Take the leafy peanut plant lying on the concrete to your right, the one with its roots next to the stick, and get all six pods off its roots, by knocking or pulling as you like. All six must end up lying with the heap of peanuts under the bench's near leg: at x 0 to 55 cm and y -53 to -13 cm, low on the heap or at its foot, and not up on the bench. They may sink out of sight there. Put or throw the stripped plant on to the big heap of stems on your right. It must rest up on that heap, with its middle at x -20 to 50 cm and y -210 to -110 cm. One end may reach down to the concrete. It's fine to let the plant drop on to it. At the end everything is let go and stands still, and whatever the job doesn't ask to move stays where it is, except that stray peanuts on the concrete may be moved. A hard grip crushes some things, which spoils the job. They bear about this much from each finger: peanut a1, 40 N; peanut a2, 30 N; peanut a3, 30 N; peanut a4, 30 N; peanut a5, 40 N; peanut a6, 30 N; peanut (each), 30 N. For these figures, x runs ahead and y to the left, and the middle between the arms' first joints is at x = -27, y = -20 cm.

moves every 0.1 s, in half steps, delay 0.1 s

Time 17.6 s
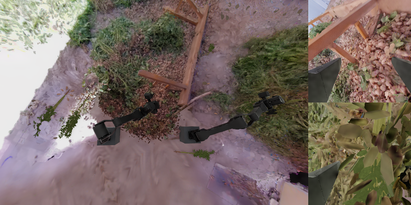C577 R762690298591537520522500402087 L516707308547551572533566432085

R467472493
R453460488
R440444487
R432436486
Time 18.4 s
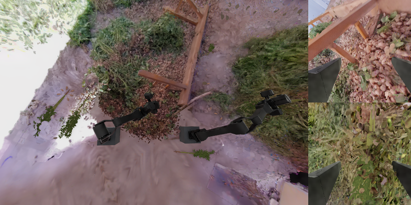C577 R741668294591537520522500402086 L516707308547551572533566432085

R474480495
R492496499
R499506498
R500504500
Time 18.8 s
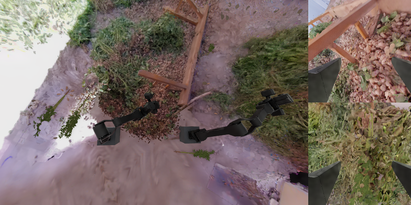C577 R738665293591537521522500402086 L516707308547551572533566432085

R500506500
hold
hold
hold
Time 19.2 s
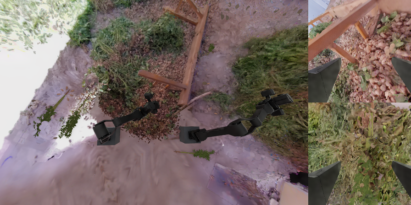C577 R738665293591537520522500402086 L516707308547551572533566432085

hold
hold
hold
hold
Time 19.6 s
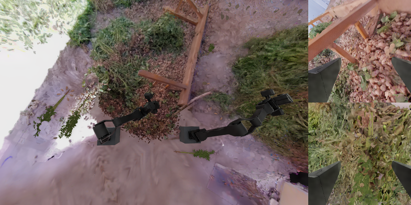C577 R738665293591537520522500402086 L516707308547551572533566432085

hold
hold
hold
hold
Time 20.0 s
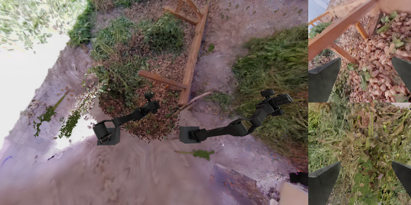C577 R738665293591537520522500402086 L516707308547551572533566432085

done
